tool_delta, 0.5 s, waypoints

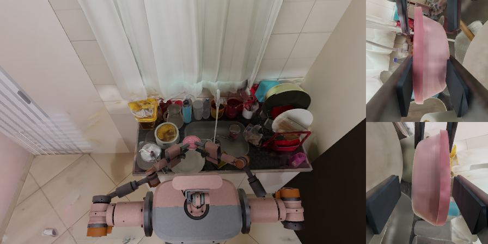R 58 1240 626, -80 28 52, -12 -94 31, 52. L -7 1238 621, 73 24 64, 0 94 -35, 27. Camera 1504, -2 84 55, 100 3 0

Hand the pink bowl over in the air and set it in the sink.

R501501511500500501484 L500500500500500500494
